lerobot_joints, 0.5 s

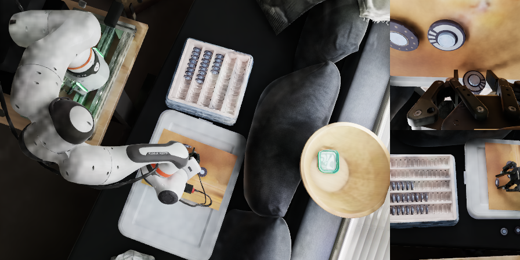R joints -69 69 35 -110 -13 141 -125, 444 -123 -161, -7 64 -77, -100 -5 4, 54. Camera 553 -318 1200, -7 20 -98, 94 34 0
{"j1.pos": -69.2, "j2.pos": 68.5, "j3.pos": 35.2, "j4.pos": -110.4, "j5.pos": -12.8, "j6.pos": 140.6, "j7.pos": -125.0, "grip.pos": 62}

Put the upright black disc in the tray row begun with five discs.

{"j1.pos": -71.3, "j2.pos": 57.1, "j3.pos": 38.4, "j4.pos": -118.7, "j5.pos": -10.3, "j6.pos": 140.1, "j7.pos": -116.5, "grip.pos": 63}
